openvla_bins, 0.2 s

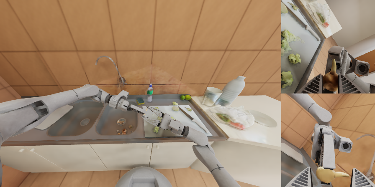R 37 129 541, -89 -39 24, 44 -86 25, 67. L 21 130 539, 93 36 -2, 13 -40 -91, 24. Base. Camera 611, 0 -84 -54

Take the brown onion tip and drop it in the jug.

125 126 129 128 127 130 130 128 128 128 128 128 128 44 128 128 128
